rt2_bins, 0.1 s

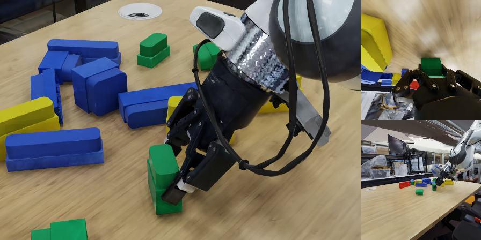R 451 81 31, 37 44 -82, -75 66 1, 64. Camera 111 500 464, 51 -67 -54, -80 -61 0

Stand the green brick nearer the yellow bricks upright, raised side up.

0 128 128 128 128 128 128 188
